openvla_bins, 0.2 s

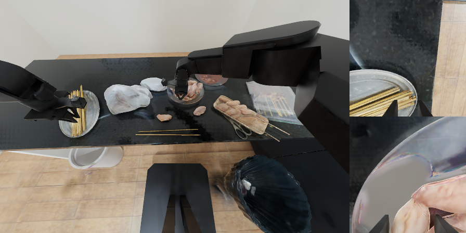R 36 -122 582, 0 56 83, 8 -83 56, 39. L -371 8 362, 0 51 86, 4 86 -51, 17. Base. Camera 478, 0 -50 -87

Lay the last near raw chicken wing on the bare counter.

128 128 128 127 127 129 86 128 128 128 128 128 128 47 128 128 128
